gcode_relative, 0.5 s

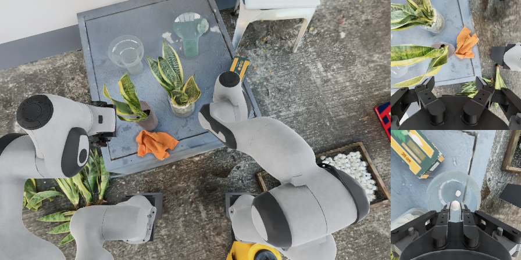R 461 -139 460, 0 0 -100, -90 -43 0, 19. L 325 278 721, 20 2 -98, -98 -1 -20, 85. Camera 127 -37 1394, 26 2 -97, -1 -100 -2

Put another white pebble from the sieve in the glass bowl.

T1 G91 G1 X0.3 Y0.5 Z-23.9 A0.0 B0.0 C0.0 S0.2
